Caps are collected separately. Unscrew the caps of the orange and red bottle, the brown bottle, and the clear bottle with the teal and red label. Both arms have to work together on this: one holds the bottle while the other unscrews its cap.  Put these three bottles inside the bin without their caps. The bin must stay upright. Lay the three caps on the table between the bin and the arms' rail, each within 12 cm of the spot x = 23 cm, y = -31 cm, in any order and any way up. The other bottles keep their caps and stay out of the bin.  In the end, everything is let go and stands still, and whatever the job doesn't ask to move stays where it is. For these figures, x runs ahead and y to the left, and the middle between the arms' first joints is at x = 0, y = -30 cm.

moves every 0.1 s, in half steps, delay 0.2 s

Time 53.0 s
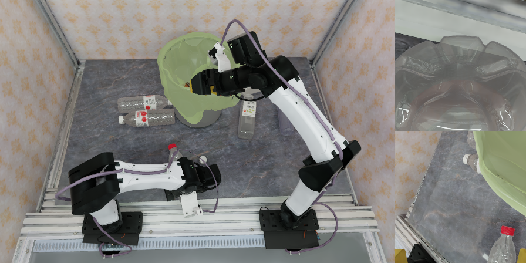C562 R500654367425563522565563543061 L492733314495598519404500471085

R500478478504498505500 L504510501
R500486486 L504506501
R499496494
R498504503
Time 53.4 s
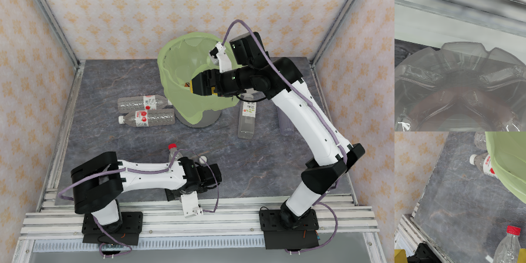C562 R500650363423560522563564545061 L493734314494598517404499471085

R499508504
R499508504
R499508504
R499508504
R499506504
R499506504
R499506504
R499506504
R499506504 L500498500500498500460
R499506504 L500498500500498500460
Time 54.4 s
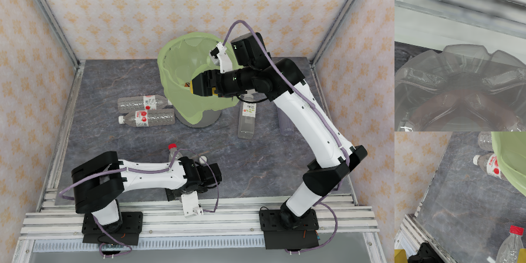C562 R500650363423559522562564545061 L493735314495599516404499472085

R499506504 L500498500500498500460
R499506504 L500498500500498500460
R499506504 L500498500500498500460
R500504503 L500498500500498500460
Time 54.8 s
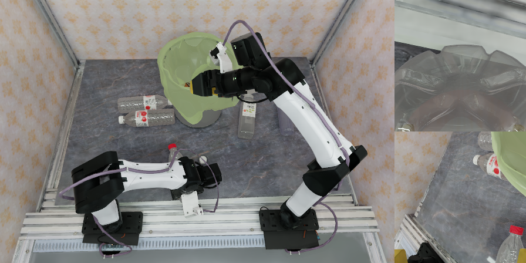C562 R500650363423560522562564545061 L493735314495599516404499472053

R498498503500500503500 L488484496499496504490
R497494505 L475468490496492509490
R497492505503500507500 L470436501493452503490
R497490505504502508500 L464410514492414494490
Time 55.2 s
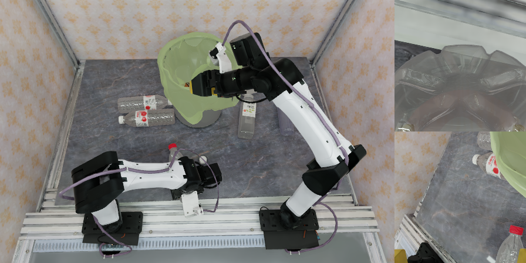C562 R499650363423560522562564545061 L493734314494599516404499471053

R498488503503502509500 L458396532490378486490
R500480500505500511500 L453392540488360482490
R502470497506500512500 L445404540483352483490
R502466494506500512500 L445414537478350482490
